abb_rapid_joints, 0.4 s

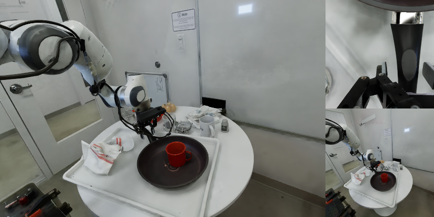R joints -8 56 14 -89 -20 142 -50, 679 52 56, -1 -1 -100, -92 40 1, 58. Camera 128 -524 584, 70 56 -43, 56 -81 -15
MoveAbsJ [-8.1,55.7,13.9,-89.0,-19.6,142.0,-50.1], vmax, fine, tool0;
g_MoveTo 58.0;

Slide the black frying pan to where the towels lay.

MoveAbsJ [-11.3,42.5,17.4,-97.3,-17.6,137.1,-51.1], vmax, fine, tool0;
g_MoveTo 88.4;
